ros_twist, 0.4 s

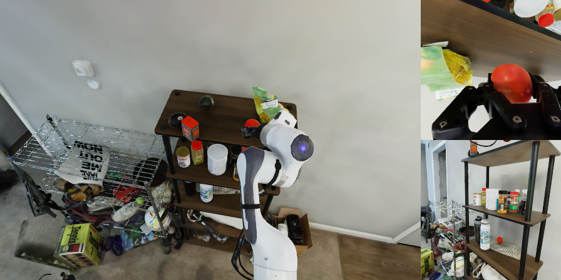R 665 -85 758, 70 39 -59, -49 87 0, 54. Camera -20 -75 1469, 63 15 -76, 23 -97 0

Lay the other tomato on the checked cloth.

twist: {linear: {x: -0.001, y: 0.000, z: 0.001}, angular: {x: 0.00, y: 0.00, z: 0.00}}
gripper: {position: 0.054}
